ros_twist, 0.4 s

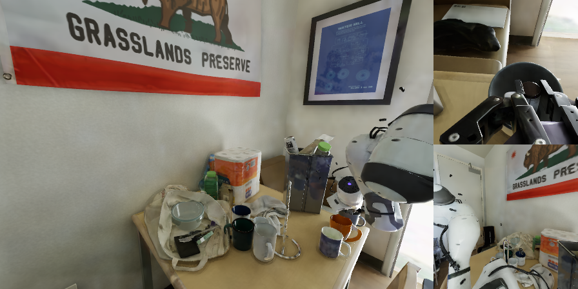R 457 -428 98, 8 -76 -65, -99 -10 0, 24. Camera 279 604 604, 75 -62 -22, -63 -78 1

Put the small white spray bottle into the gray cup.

twist: {linear: {x: 0.000, y: 0.001, z: 0.000}, angular: {x: -0.01, y: 0.01, z: 0.00}}
gripper: {position: 0.034}
